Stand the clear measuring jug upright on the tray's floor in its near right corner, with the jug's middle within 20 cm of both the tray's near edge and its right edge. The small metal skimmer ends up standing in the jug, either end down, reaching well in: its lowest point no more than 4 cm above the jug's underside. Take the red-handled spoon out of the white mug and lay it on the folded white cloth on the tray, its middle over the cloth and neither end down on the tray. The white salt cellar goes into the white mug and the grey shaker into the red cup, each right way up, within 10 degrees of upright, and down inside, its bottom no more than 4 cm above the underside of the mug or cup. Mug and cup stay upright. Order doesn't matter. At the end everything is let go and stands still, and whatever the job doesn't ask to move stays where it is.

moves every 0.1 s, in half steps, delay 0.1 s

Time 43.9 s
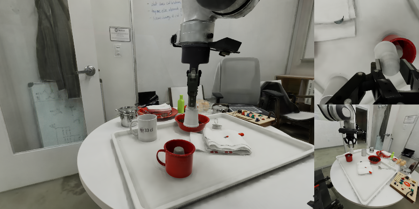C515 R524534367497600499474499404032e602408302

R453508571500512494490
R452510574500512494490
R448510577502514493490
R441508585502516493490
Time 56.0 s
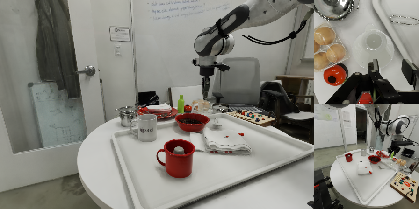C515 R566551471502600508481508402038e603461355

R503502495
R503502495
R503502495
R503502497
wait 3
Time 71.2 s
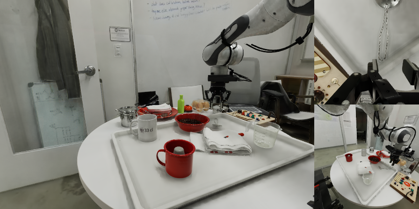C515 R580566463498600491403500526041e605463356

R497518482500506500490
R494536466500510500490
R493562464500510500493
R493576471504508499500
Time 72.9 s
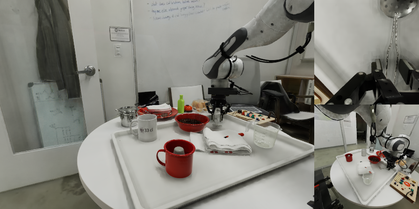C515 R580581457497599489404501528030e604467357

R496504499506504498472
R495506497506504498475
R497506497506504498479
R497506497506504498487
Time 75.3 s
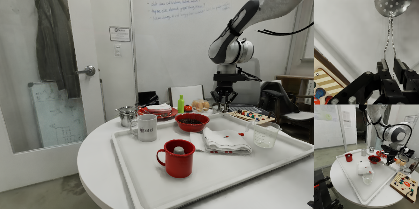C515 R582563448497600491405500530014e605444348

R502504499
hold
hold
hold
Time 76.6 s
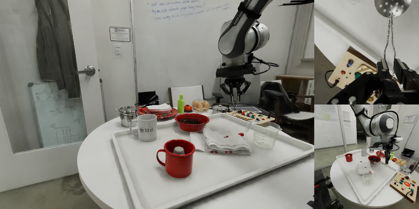C515 R593548433523597510417514553014e599423328

R535442410533534473490
R531448417534534475490
R529452424534534475490
R530454428533534473490
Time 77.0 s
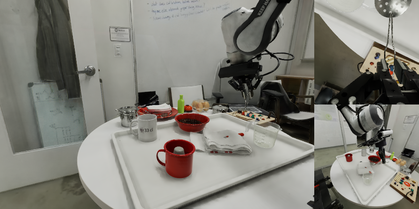C515 R599540420540589519430517569014e599414315

R533454431532534469490
R531456438534534468490
R531456444534534468490
R530458449536534468490
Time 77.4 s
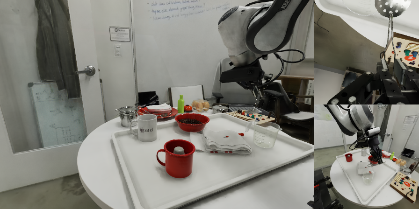C515 R604536409557579523445515582014e600410308

R531458451536534468490
R530458453536532468490
R530458455537532465490
R529458458536530468490
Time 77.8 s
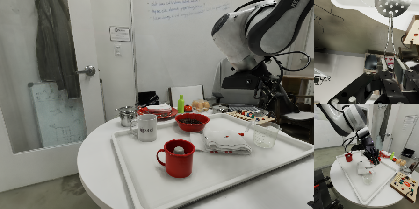C515 R609532400573565522464510593014e599410305

R526460461536528468490
R516480478528520475490
R506500494521512481490
R498520507515504487490
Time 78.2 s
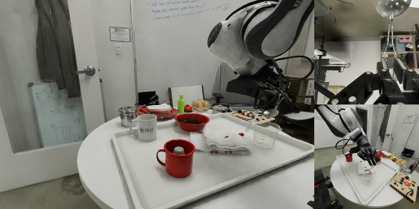C515 R614529392583552518478501598014e596410304

R491530513512502490490
R486548517508500491490
R481566519507498496490
R475580522506498498490
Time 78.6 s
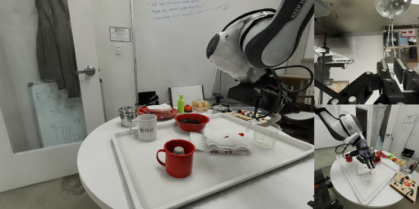C515 R615534390586548518480499598014e591413306

R476582524506500498490
R479570525
R479562525
R478554524
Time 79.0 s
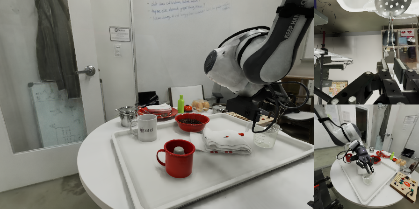C515 R614543390587546519479499598014e584418309

R477548522e455540516
R479540519e459534510
R481534520
R481530520
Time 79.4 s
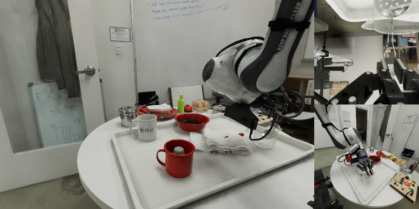C515 R613549390587546518480499598014e579422311

R481528520
R483528518
R483528518
R483524518e466526498
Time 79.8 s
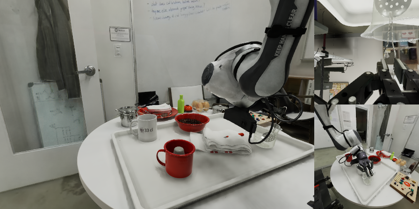C515 R613551390587546518480499598014e577424312

R483520518e467524495
R483514518
R483512518
R483512520
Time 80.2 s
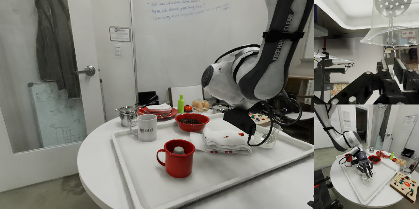C515 R613553390587546518480498598014e574425311

R485512519
R488510516503498501521e475518493
R491508511501498502521e476516491
R495504506500498500520
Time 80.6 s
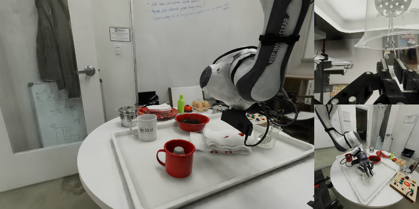C515 R611554392586547519480497598018e572427311

R496502501499498498512
hold
hold
R504498499
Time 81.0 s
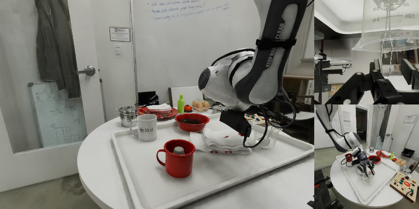C515 R610555393586546520479497598035e570429310

R502496499
hold
hold
R497500497
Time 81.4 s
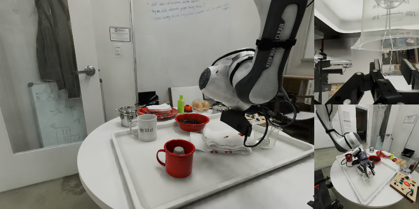C515 R611555393587546520479497598035e570429310

R499500496
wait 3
R481488491
R460476487
R441454485497500509507
R431434481495500516507
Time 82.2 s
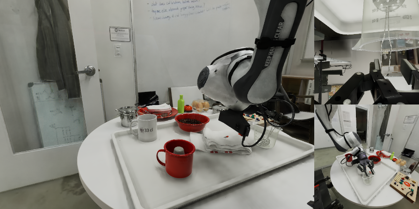C515 R608554393586547520479497598036e571428309

R442416480492502528516
R458404479488502537511
R476400478486504544520
R488402474485504546513
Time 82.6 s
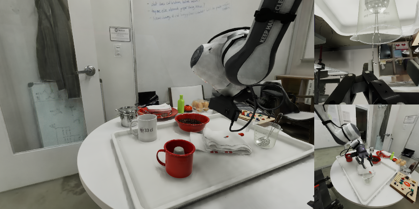C515 R597545393578559520478496597053e579419304

R491408469484502549523
R490412468484502551515
R491424469485500546516
R491432471488500541508
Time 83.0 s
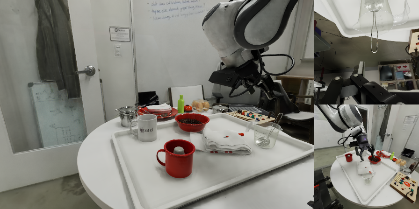C515 R595534392565575516479497598077e597409301

R497456476492500528507
R500476479494502514500
R505492482495502506500
R506500486
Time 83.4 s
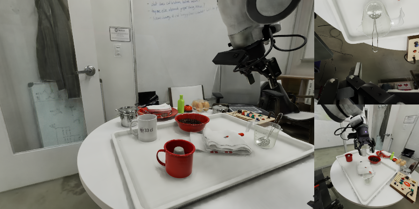C515 R593525390549586513478498598085e614404296

R507500489
R506498494
R505496496
R505496496
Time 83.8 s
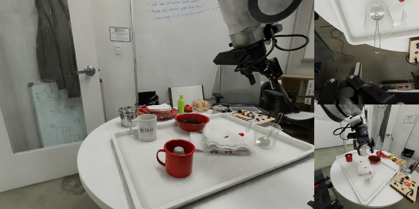C515 R593526389549586512479498598085e615404296

R505496496
R504496499
R502496499
R498496501
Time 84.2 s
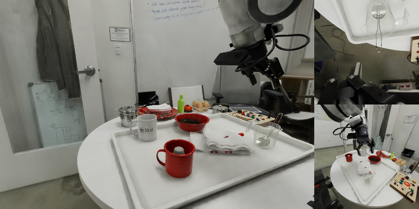C515 R594526389550586511479499598085e615404296

R498496501
R498496501
hold
hold
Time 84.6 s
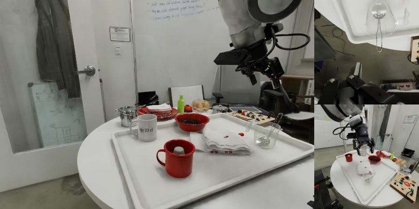C515 R594526389550586511479499598085e615404296

hold
hold
hold
hold
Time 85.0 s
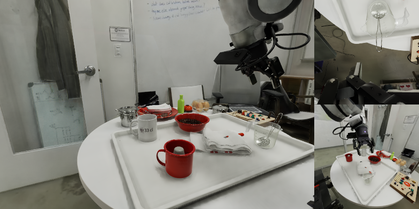C515 R594525389550586511479499598085e615404296

hold
hold
hold
hold
